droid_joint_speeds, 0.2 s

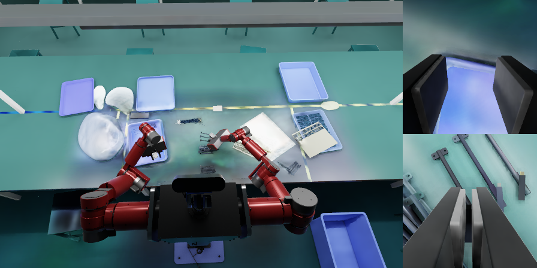R joints 150 -98 34 32 -126 50 -19, 543 -100 36, 38 41 -83, 74 -67 0, 4. L joints -123 -101 127 -92 -25 128 109, 393 251 134, -17 -6 -98, -34 94 0, 35. Camera -139 6 1376, 48 -3 -88, -4 -100 1

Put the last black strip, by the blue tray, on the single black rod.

[0.01, 0.00, 0.00, -0.02, 0.01, -0.01, -0.01, 0.96, 0.00, 0.00, 0.00, 0.00, 0.00, 0.00, 0.00, 0.55]
